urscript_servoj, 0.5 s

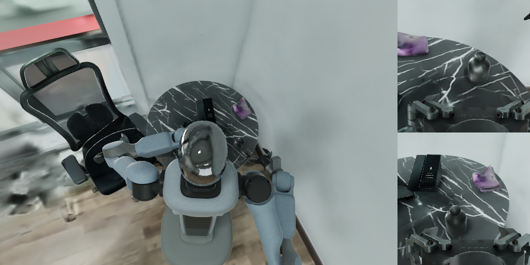R joints -118 70 70 136 26 -29 -31, 298 -321 153, 78 25 -58, 29 -96 -1, 103. L joints 17 -50 44 -117 -54 41 -4, 374 -118 115, 28 -71 -64, -93 -36 0, 103. Camera -193 11 1282, 47 0 -88, 3 -100 1
servoj([-2.0608, 1.2261, 1.2165, 2.3674, 0.4591, -0.4987, -0.5449]) # right
rq_move(0) # right
servoj([0.3020, -0.8659, 0.7623, -2.0408, -0.9351, 0.7091, -0.0646]) # left
rq_move(0) # left

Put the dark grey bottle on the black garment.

servoj([0.1433, -0.9212, 0.9216, -1.9896, -1.0181, 0.6448, -0.0830]) # left
